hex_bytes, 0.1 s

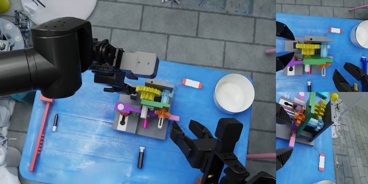R 119 988 116, -37 68 63, 91 41 9, 48. L -19 923 218, 34 94 -6, -20 1 -98, 24. Camera 1089, 0 98 21, 100 0 0

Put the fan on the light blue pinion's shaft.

82484181F7C273669D805800800800800800800BF0
